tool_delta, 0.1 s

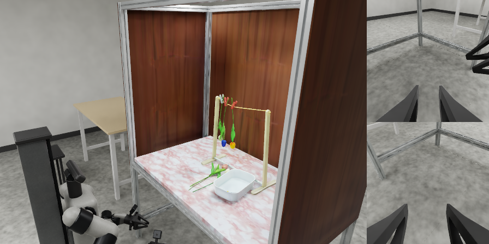R -126 1174 1200, 20 38 90, 98 -1 -21, 44. L -221 1139 1321, 97 14 -19, -20 0 -98, 23. Base. Camera 895, 0 34 94, 100 0 0

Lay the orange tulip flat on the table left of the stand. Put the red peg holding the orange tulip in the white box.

R513500495500500500501 L514500498500500500501
